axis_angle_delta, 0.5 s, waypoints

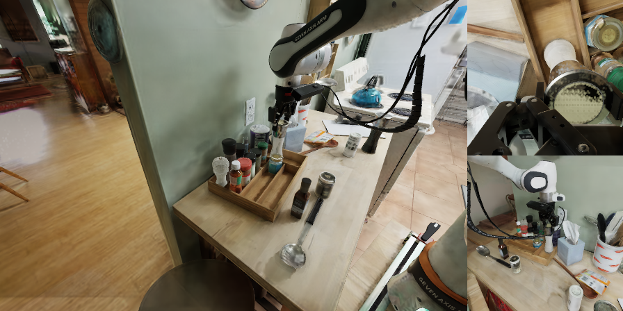R 582 -93 178, 0 0 -100, -7 100 0, 66. Camera 105 481 533, 67 -48 -57, -58 -81 0

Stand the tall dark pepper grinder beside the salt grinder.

position: 0.0 0.0 0.6; rotation: 0.26 0.96 0.13 0.2; gripper: 8.8
